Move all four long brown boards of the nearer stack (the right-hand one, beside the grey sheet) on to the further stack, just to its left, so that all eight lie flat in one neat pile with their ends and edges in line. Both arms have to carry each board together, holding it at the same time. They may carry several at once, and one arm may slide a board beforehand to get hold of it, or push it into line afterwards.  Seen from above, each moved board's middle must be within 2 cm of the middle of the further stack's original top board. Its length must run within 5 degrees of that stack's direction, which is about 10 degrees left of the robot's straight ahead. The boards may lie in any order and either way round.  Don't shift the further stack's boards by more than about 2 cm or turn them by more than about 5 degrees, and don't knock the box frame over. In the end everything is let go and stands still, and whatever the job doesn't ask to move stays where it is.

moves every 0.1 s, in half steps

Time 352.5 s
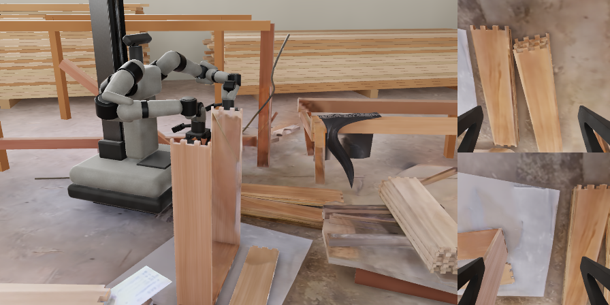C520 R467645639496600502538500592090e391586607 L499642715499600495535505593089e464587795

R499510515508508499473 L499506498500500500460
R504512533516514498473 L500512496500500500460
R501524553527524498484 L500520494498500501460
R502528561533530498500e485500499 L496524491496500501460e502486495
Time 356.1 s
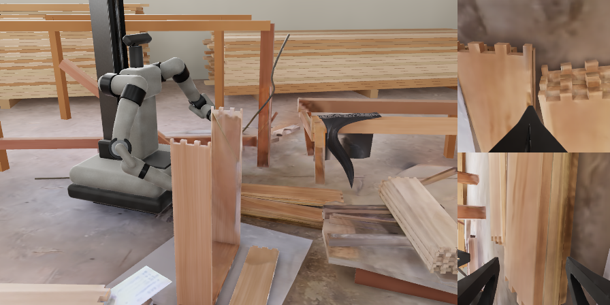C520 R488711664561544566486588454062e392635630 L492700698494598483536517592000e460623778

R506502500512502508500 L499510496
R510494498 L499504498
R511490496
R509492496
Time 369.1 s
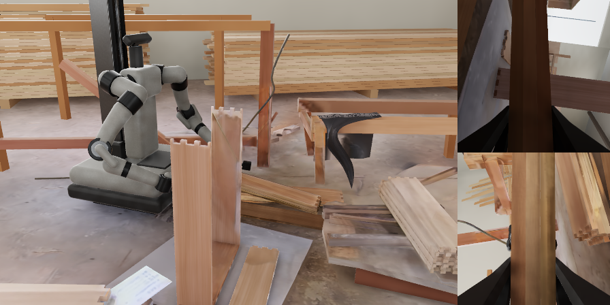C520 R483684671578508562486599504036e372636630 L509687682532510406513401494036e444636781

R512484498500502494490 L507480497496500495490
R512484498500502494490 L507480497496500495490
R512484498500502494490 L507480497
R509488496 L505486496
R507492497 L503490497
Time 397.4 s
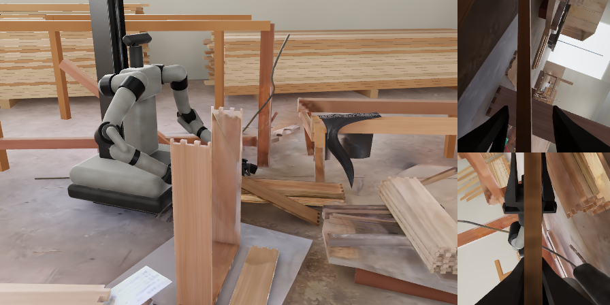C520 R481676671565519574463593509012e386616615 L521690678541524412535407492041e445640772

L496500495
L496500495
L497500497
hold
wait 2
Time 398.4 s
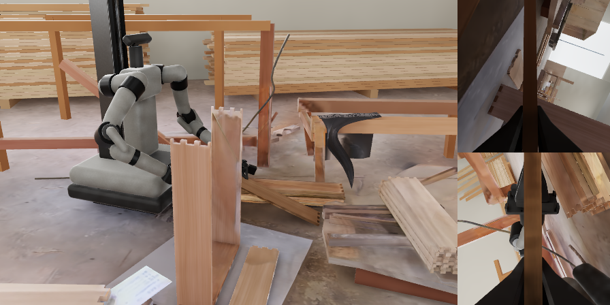C520 R481676671565519574463593508012e386616616 L520691677541524412536407491012e444640772

R493502505499500492490 L498496505497500493488e481514496
R487506511498502488490 L495494508496502489488e477514500
R481510518495504482490 L487492511495502482490
R479510519497504480490 L490488512495502481490
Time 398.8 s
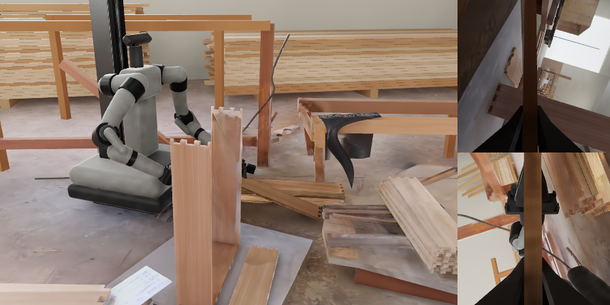C520 R478678673567515573472596506012e383617616 L518689679541518411528404494012e441642772

R487506516499502485490 L494490511497502486490
R489506515500502489490 L497494508498502488490
R492502512498502488490e482516509 L497488508497502486490
R491502514498502488490 L497490508497502486490
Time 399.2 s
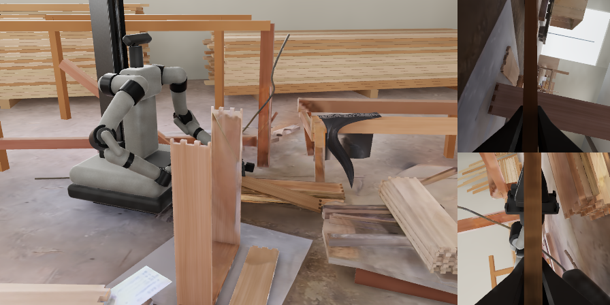C520 R476680675569511571480598504012e380619617 L516688680541513410520402495012e440642775

R491504514498500490490 L497492508498502488490
R493502509502500493490 L498496507499500492490
R495500508502500493490 L498494507499500492490
R495500510499502492490 L498492507498502490490
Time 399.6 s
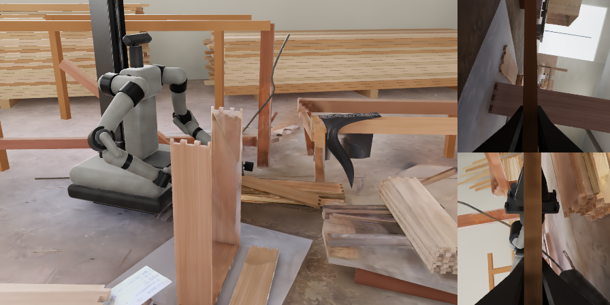C520 R474681677570509571484599504012e378621618 L515687681541510409515401496012e439642776

R495502510498502490490 L498492507498502490490
R497500510499502492490 L500494506499500492490
R498498507 L502496506
R501496504 L503496503
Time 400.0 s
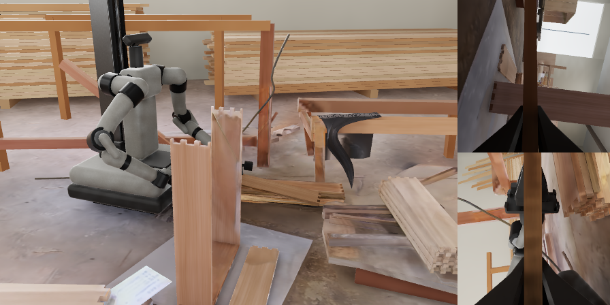C520 R473682678570507571487599503012e377622619 L514687681541508409512401497012e438642777

R503494503 L505496502
R503496503 L505496502
R503494503 L505494502
R503496503 L504496500
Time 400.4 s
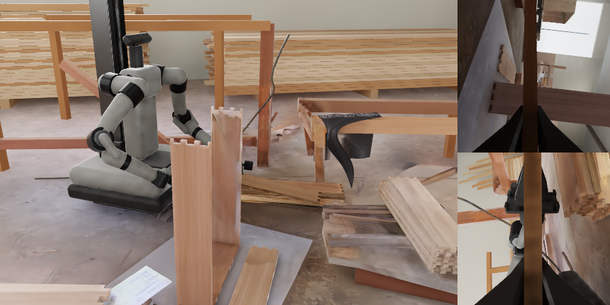C520 R474682678570507571488599503012e377622619 L514687681541508409512401497012e438642777

R503496501
hold
hold
R521496516502498499490 L520500518
R539494530 L540500536500496500490
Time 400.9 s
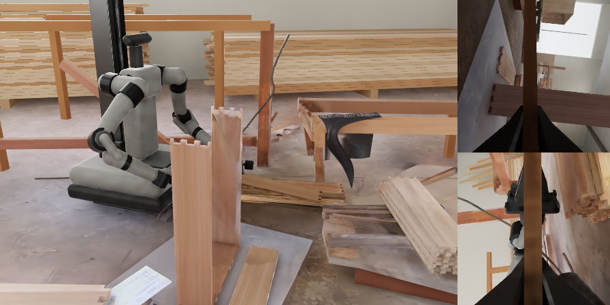C520 R476682679570506571488599503012e379623620 L517686683542507409511401497012e439641777

R554492541501494502490 L552498551501494502490
R560490544500492500490 L554496552
R554492539500494500490 L550498547501496502490
R552492540503494501490 L548498548
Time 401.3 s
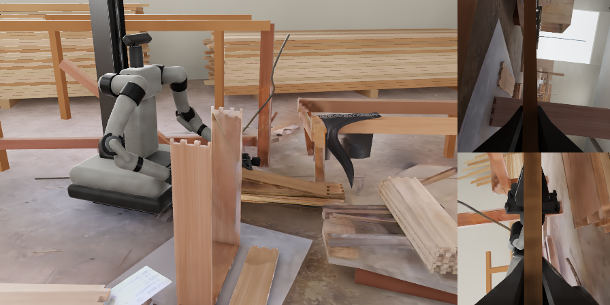C520 R485681686568506573488599503012e385629624 L526686691545507411511401498012e443639778

R554492541501494502490 L552500551501496502490
R558490544501492502490 L554498552501496502490
R560488544500494500490 L555492549501496502490
R554488539501494502490 L550494547501496502490
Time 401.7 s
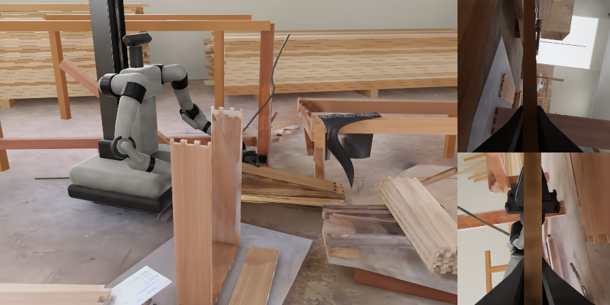C520 R495680695566507575486599502012e395633630 L536686701547508412512401498012e449636777

R546490531 L542496537499496503490
R531494518 L527498526
R525494514500496500490 L523500521501498504490
R525496514 L522500519
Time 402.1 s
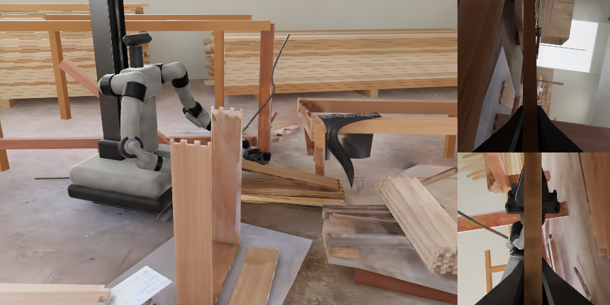C520 R502680700564507577486599502012e402635634 L543685708549509413513401498012e454633776

R525494514 L520502518
R521492511501498502490 L518498514
R517494506 L512502510501500504490
R515496505501498504490 L510504509
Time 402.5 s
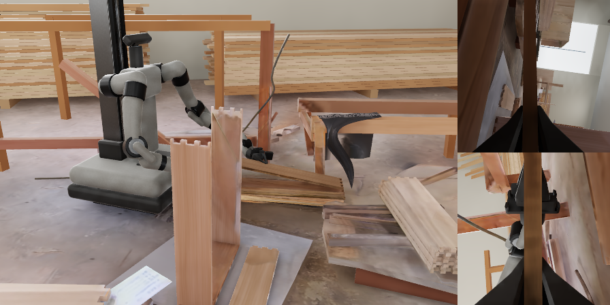C520 R506679703563508577485599502012e405635636 L546685711550509414514401498012e457631774

R510496503 L506504504
R509496501501500504490 L506506504500500506490
R511496502502500506490 L508506503500500506490
R511494502 L508506503500500506490
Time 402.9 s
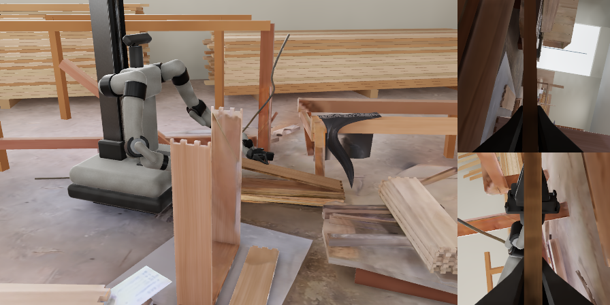C520 R507680703563509577482598503012e407635637 L547686711550511414517401497012e459630772

R511494500501500504490 L508502503
R508494499 L505502502
R506496498
R503496497
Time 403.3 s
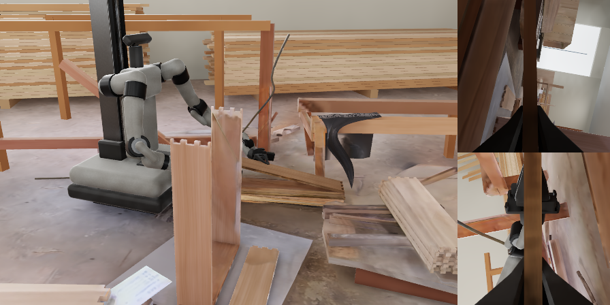C520 R508679704563510577482598502012e408635638 L548687712550511414517402497012e460629771

R503496497
R504496499
R504496499
R501496497
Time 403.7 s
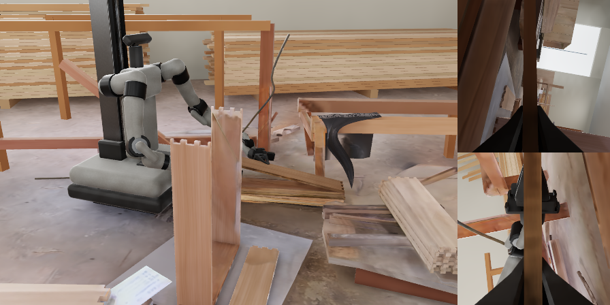C520 R508679704563510577481598503012e408635638 L548686712550511414518402497012e460629771

hold
hold
hold
hold
R499506503489498500540 L499502498512502498540
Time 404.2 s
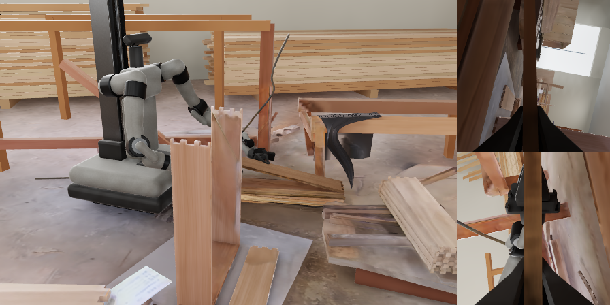C520 R508678703563510577481598503015e408635638 L548686712549512414517402496015e460629771

R498512505477496500540 L498504494521504494540
R495524510464494501540 L496504491528506489540
R490546508456494504524 L494504490532506488523
R487554505454496503510 L494506490533504485509
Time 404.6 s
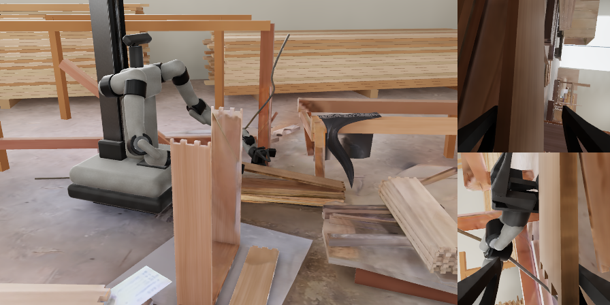C520 R509680706560525576483597482060e410633637 L548687710548526416510404475060e458629775

R490550502455496500500 L492508490531504486500
R489550498460496501500 L490516491523504487500
R491556493461498500500 L492520490517504489500
R489560489463500499500 L493526492513502489500
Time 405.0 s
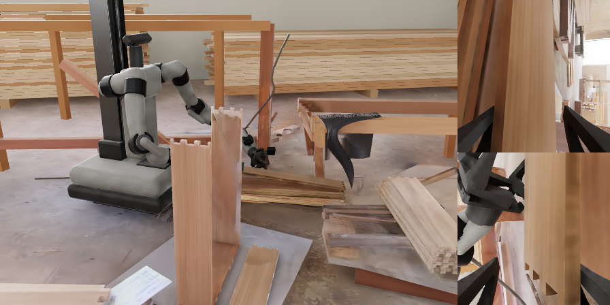C520 R508687706558542570485589458062e412631637 L547692710549537421501409458061e456629777

R489564483465500498500 L491528488511502489500
R486560475470500499500e509488495 L491524488511502489500
R487554471471502498500e507484491 L492520484510502492500
R488538468476502499500 L493510488510502494500
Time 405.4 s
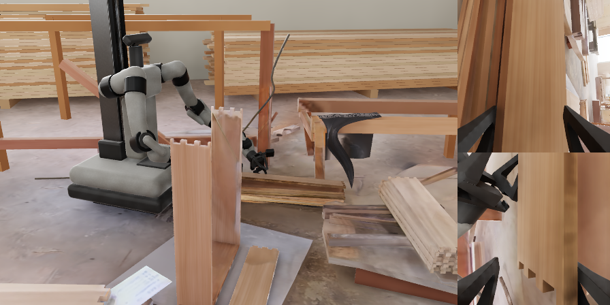C520 R507693705558551563488582444062e413629636 L547697710551541424495414450061e456630777

R490528468480502497500 L496500489512502498500
R490522468482502498500 L496498491514502497500
R487520473485502499500 L496498491515502494500
R489518476489502500500 L497498497514500492500
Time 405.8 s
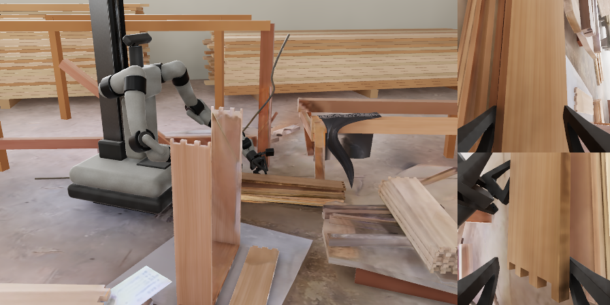C520 R507694701560555559489578438062e413628635 L546697709551547428493419442061e456630777

R489518476492502501500 L497500503516500492500
R491512476492502501500e503480486 L497500510512502491500
R491510476492502501500e504476483 L498498511508502493500
R490510468493502503500 L503484518502500495500
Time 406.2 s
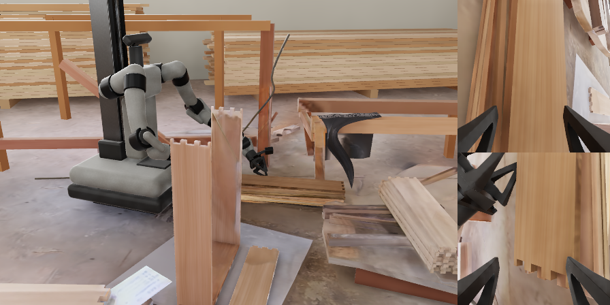C520 R506693700560555558491577437062e414625633 L546699712554551433490425434061e455629779

R488510464493502503500 L505476524
R480498458496502501500 L502466540496500500500
R474486454501502502500 L502454549492500501500
R466474438507502502500 L496438555485502501500
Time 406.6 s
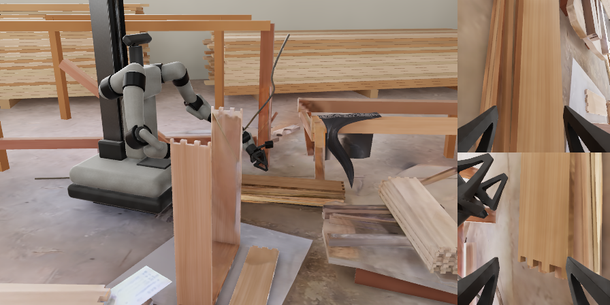C520 R504687694560553560491579439062e411621627 L548691721554549432489424436061e454625786

R462464424511502502500 L490430557479502502500
R464466424511502500500e461444449 L488440552480502503500
R468474433509502501500e465448458 L487452544482502505500
R475496458 L487472516489502504500
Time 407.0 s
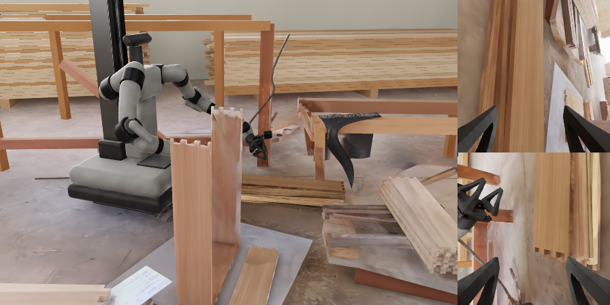C520 R501676684561545565493585447062e405612619 L547681731554542427491417445061e451619795

R483514479 L491488499
R489524487495502504500 L492496490
R488522492495502504500 L493496488
R488522492495502504500 L493496488
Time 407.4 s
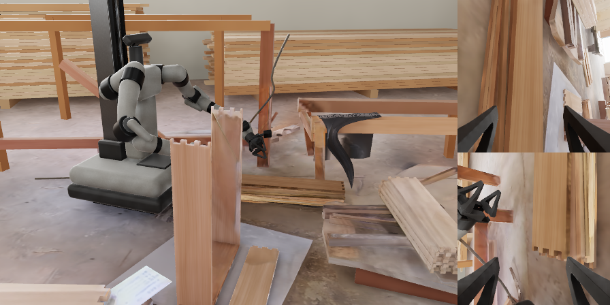C520 R500676682561545565493585448062e404611618 L546680733553542427491417446061e451618796

R488522492 L496496491
R493520492 L496498495
R493514494
R495510493
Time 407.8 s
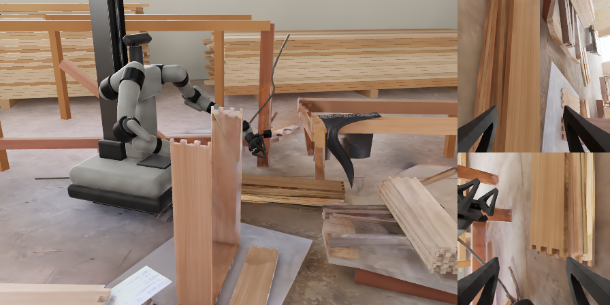C520 R499677682561546564492584447062e403611618 L546679732553541426491416446061e451618796

R499506496
R501504497
hold
hold
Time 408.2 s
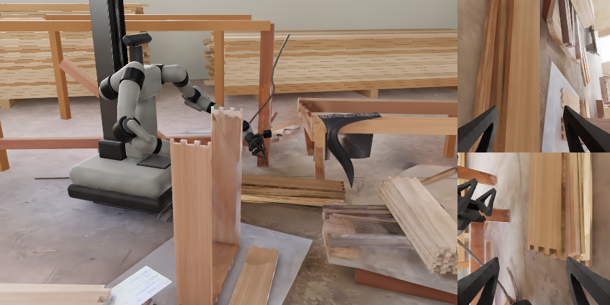C520 R499678682561547564492584447062e403611618 L546679732553541426491416446061e451618796

hold
hold
hold
hold
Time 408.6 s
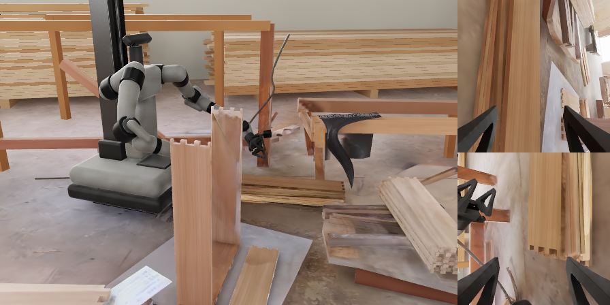C520 R499678681561547564492584447062e403611618 L546679732553541426491416447061e451618796

hold
hold
hold
hold
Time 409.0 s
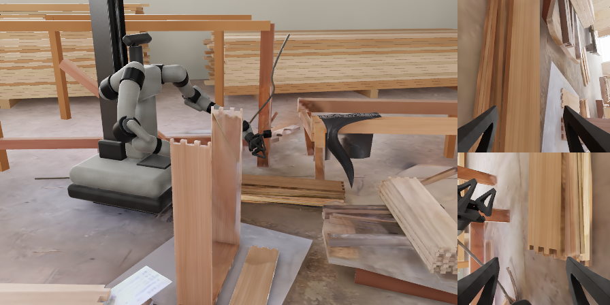C520 R499678681561547564491584447062e403611618 L546679731553541426491416447061e451618796

hold
hold
hold
hold
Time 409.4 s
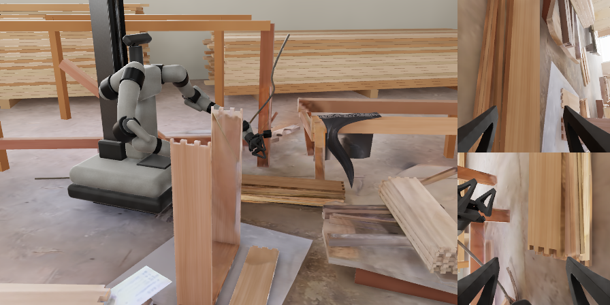C520 R499678681561547564491584447062e403611618 L546679731553541426491416447061e451618796

done
